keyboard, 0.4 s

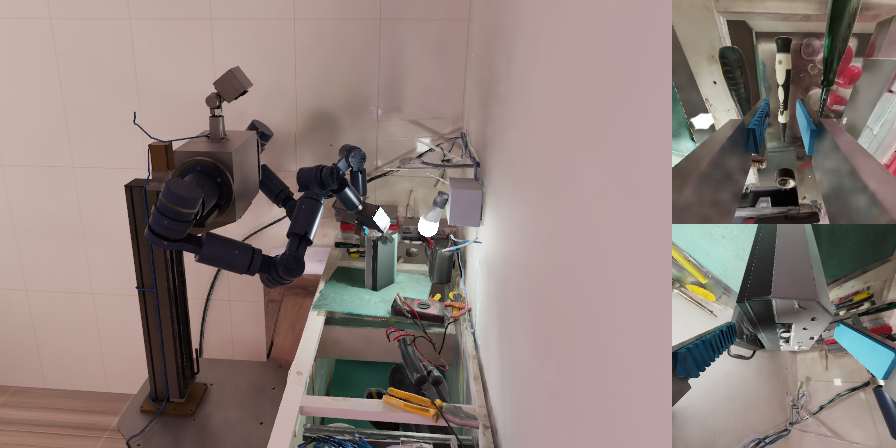R 128 668 1731, 46 74 49, -73 0 69, 91. L 94 798 2004, 8 100 -1, 9 0 100, 26. Camera 845, 0 34 94, 100 0 0

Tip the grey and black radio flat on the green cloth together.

R> d2 f7 w3 L> x1
